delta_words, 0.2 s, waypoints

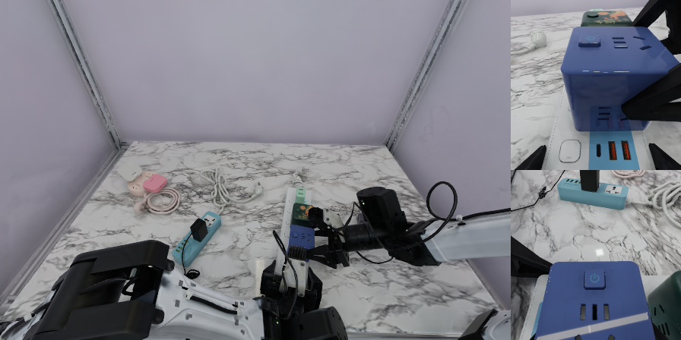R 133 505 320, -86 48 17, 19 0 98, 60. L 96 547 277, 20 32 93, 98 0 -21, 78. Camera 575, 1 65 76, 100 -2 0

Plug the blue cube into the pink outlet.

R right 16 down 31 near 15 tipnear 2 cw 1 tipright 3 close 41 L left 8 down 29 near 6 tipnear 3 cw 2 tipleft 3 close 41
